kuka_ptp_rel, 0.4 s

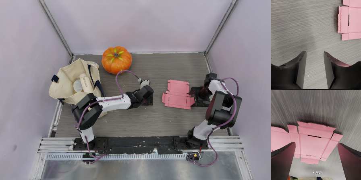R joints -20 94 57 -49 -3 72, 276 -360 47, 9 3 -100, -100 3 -9, 87. L joints -57 103 65 -10 -15 -45, 262 -64 74, 56 -39 -73, -21 -92 33, 37. Camera -168 12 962, 50 1 -87, -1 -100 -2

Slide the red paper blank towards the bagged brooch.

R: PTP_REL {A1 -1.42, A2 3.02, A3 3.43, A4 -3.68, A5 0.99, A6 3.55}
R: GRIP(87.4)
L: GRIP(35.9)
